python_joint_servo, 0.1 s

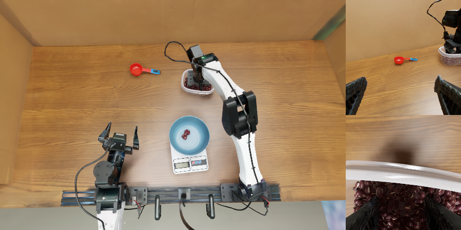R joints 20 142 122 -61 4 20, 505 -84 36, 22 -1 -98, -1 -100 1, 54. L joints 1 1 1 -3 9 9, 242 223 185, 99 -15 -7, -15 -98 -15, 91. Camera 29 36 903, 34 0 -94, -3 -100 -1
right.servo_j([0.349, 2.474, 2.134, -1.056, 0.071, 0.355])
right.gripper.move(0.054)
left.servo_j([0.009, 0.011, 0.011, -0.060, 0.150, 0.154])
left.gripper.move(0.091)

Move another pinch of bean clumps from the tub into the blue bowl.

right.servo_j([0.357, 2.502, 2.153, -1.081, 0.063, 0.381])
right.gripper.move(0.045)
